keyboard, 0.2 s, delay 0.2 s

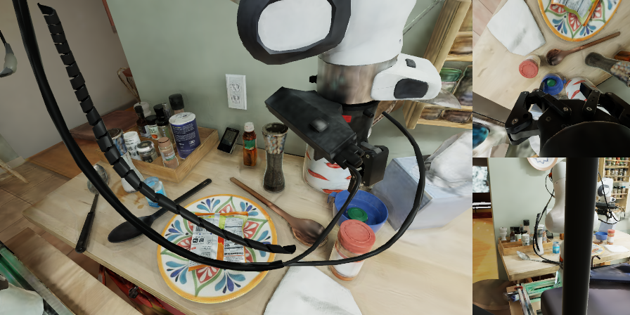R 162 278 312, 9 99 11, -36 -7 93, 88. Camera 449, -5 59 81, 100 8 0

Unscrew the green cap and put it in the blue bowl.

-
